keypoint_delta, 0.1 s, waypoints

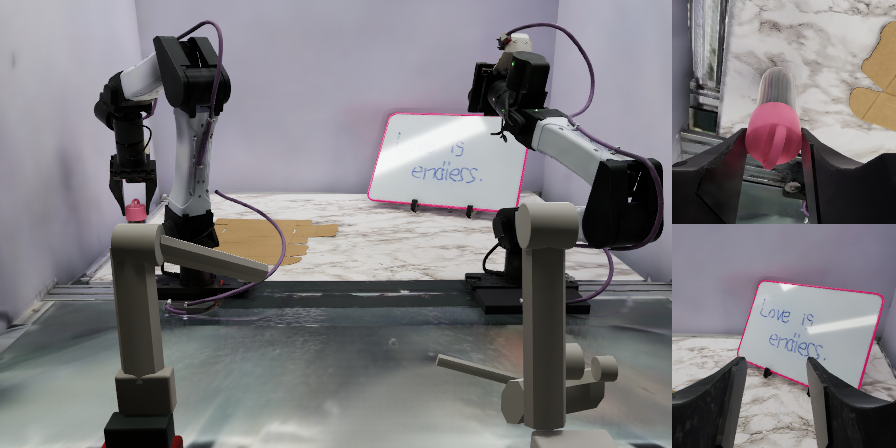R 313 113 1310, -9 -28 96, 99 4 11, 49. L -425 340 1256, -10 95 28, 96 2 28, 42. Camera 461, 0 29 96, 100 0 0

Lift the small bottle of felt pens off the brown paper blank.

R464492527541537511443535501 L499502501529499509475501495
